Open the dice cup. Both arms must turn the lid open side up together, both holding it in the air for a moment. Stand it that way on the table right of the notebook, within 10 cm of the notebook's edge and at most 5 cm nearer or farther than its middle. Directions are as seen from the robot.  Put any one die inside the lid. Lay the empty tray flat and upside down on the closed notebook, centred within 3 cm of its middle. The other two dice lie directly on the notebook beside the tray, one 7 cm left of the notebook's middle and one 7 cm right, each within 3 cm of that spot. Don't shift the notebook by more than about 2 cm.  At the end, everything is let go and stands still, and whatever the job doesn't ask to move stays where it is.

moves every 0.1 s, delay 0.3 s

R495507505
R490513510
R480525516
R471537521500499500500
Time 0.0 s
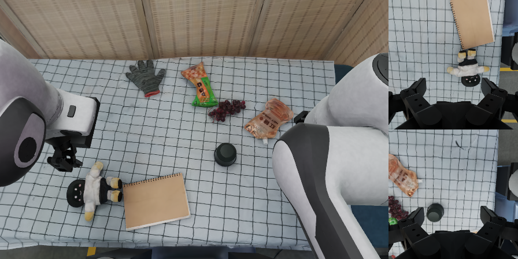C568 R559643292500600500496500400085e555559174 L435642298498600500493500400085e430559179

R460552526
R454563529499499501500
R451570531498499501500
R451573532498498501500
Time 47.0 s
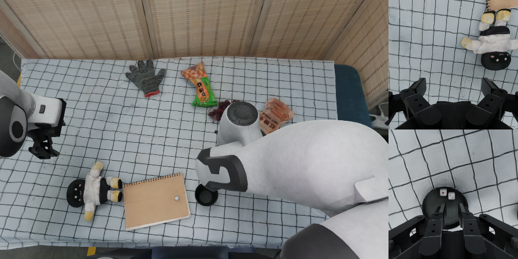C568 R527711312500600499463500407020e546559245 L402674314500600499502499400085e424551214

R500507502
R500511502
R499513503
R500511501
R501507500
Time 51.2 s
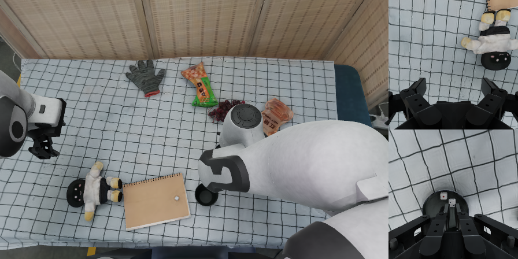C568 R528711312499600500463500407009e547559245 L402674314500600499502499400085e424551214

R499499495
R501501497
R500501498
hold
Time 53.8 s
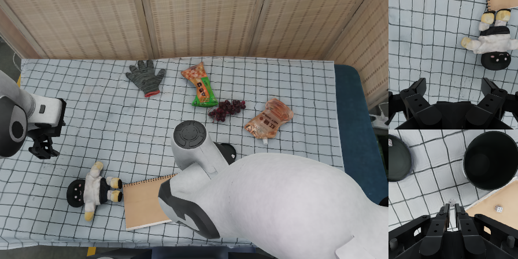C568 R495704296500600500463500407009e540556235 L402674314500600499502499400085e424551214

R419513467
R427517472
R434520476
R449522483
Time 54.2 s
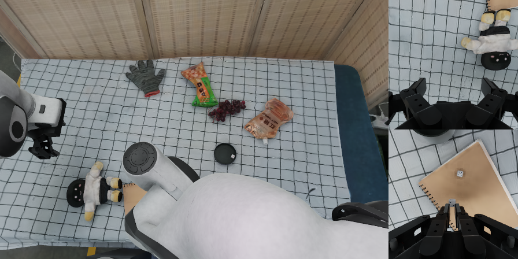C568 R474702285500600501464501407009e535556233 L402674314500600499502499400085e424551214

R460524488
R474525495
R483526499
R490524502
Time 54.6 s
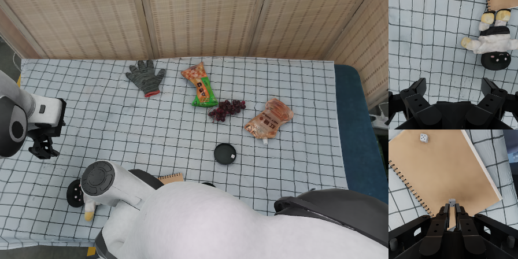C568 R454704276500600501464501407009e526560235 L402674314500600499502499400085e424551214

R493521502
R495516502
R495512501
R495509500
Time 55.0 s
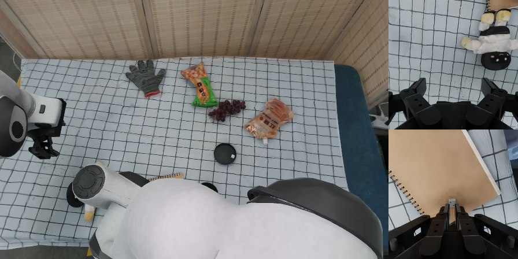C568 R449709275501600500464501407009e521564238 L402674314500600499502499400085e424551214

R494508500
R494508500
R494508500
R494508500
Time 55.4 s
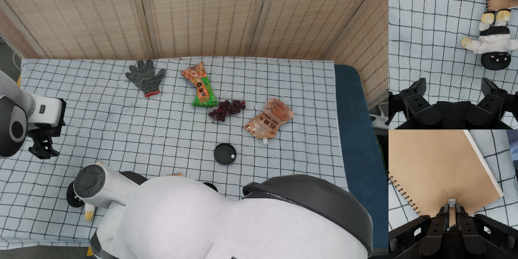C568 R449711275502600500464501407009e520565239 L402674314500600499502499400085e424551214

R494508500
R496506500
R497504500
R498501501
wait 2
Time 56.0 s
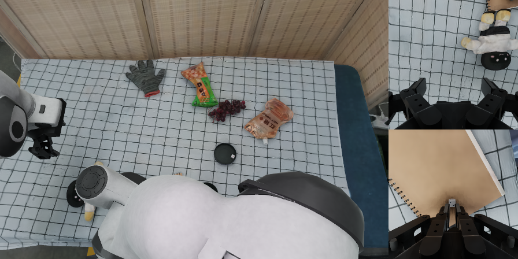C568 R448713275501600500464500407009e519566240 L402674314500600499502499400085e424551214

hold
R501499500500499500522
R501499499500499500522
R501499499500499500519
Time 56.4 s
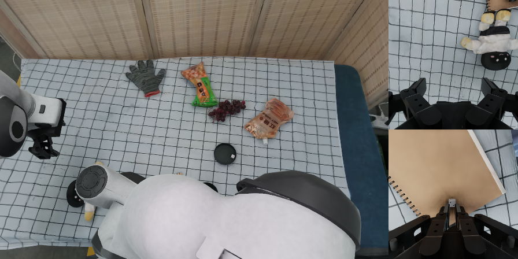C568 R447713275500600500464500407009e518566240 L402674314500600499502499400085e424551214

R501499499500499500511
R502490499
R504481498
R517475506500499500488
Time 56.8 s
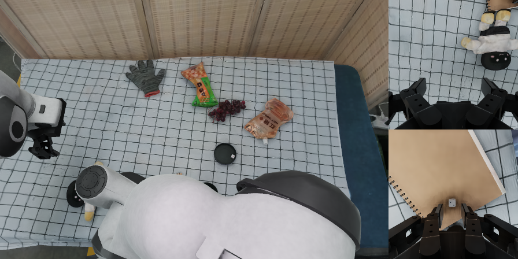C568 R447713275500600500464500407029e518566240 L402674314500600499502499400085e424551214

R531471513500499500488
R557473522499499499491
R576477527
R588481528498499498500
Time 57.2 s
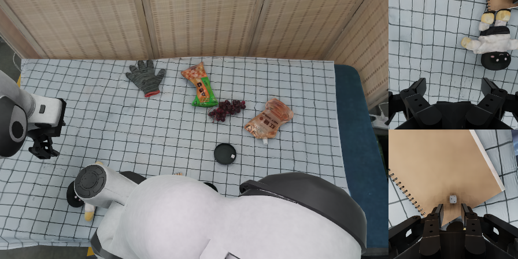C568 R447710276499600501464501407024e520565240 L402674314500600499502499400085e424551214

R591484528
R590487527
R587489526
R584491526
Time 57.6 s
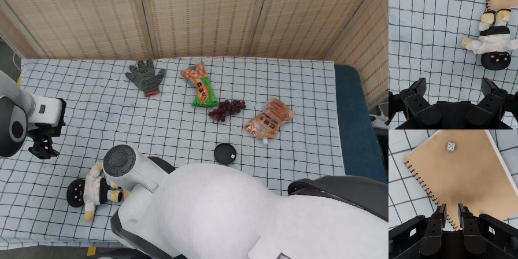C568 R465706287500600501464501407019e529560239 L402674314500600499502499400085e424551214

R583493527499498501500
R582495527500498502500
R581497528500498502500
R576499526500498502500
